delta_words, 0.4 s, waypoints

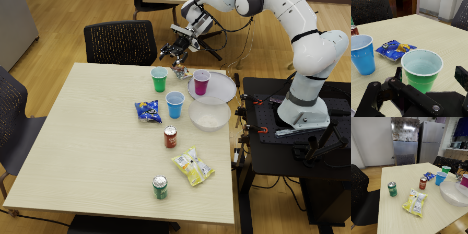R -46 936 1206, -58 31 -75, -79 1 61, 86. Camera 1077, 0 75 66, 100 0 0

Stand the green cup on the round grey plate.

R left 24 down 72 near 25 tipaway 1 cw 1 tipleft 1 open 1
